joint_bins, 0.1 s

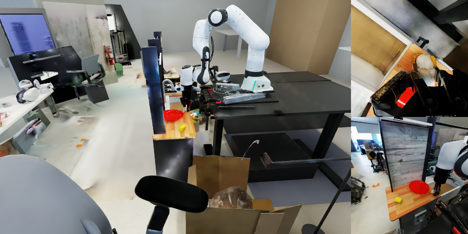R joints -14 49 5 -125 -39 173 -11, 484 -16 24, -1 0 -100, -64 77 1, 34. Camera 590 1349 701, -1 -88 -48, -100 3 -3

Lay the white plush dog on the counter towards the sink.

128 128 128 128 128 128 128 181
